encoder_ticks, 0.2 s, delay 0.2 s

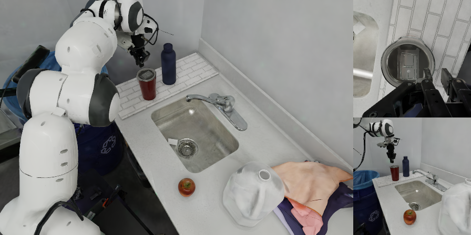R joints 24 33 12 -73 -8 105 37, 607 382 188, 0 0 -100, 1 100 0, 20. Camera 119 -313 874, 44 42 -79, 69 -72 0
2315,2418,2188,1216,1961,3238,2467,20

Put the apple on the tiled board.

2317,2418,2189,1235,1963,3218,2466,21
